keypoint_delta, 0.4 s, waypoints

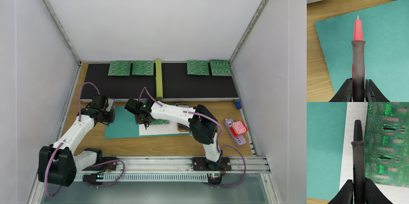R -52 861 396, -8 95 30, 98 3 18, 12. L -246 865 417, 14 90 42, 98 -5 -21, 12. Camera 950, 0 86 51, 100 0 0

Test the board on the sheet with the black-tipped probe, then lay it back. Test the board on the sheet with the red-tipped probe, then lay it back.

R440517498489469558464469556 L485531509494477542518473540
